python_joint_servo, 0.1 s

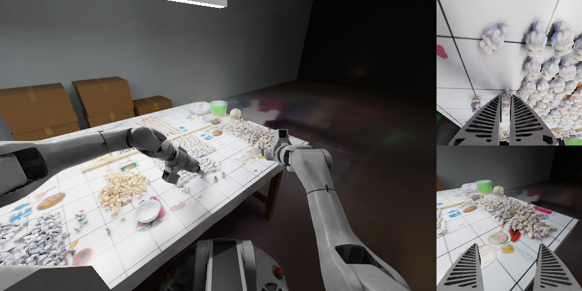R joints -68 1 0 -101 1 -55 0, 506 -220 93, 88 2 -47, 1 -100 -2, 119. L joints 23 50 73 -91 111 -44 4, 409 96 22, 48 -43 -77, 67 74 0, 18. Base. Camera -240 25 558, 86 0 -51, 0 -100 0
right.servo_j([-1.187, 0.011, 0.003, -1.765, 0.010, -0.964, 0.005])
right.gripper.move(0.119)
left.servo_j([0.402, 0.867, 1.281, -1.584, 1.942, -0.775, 0.065])
left.gripper.move(0.018)
base.move(0.000, 0.000, 0.000)

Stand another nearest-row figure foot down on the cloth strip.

left.servo_j([0.402, 0.870, 1.281, -1.591, 1.941, -0.778, 0.062])
left.gripper.move(0.014)
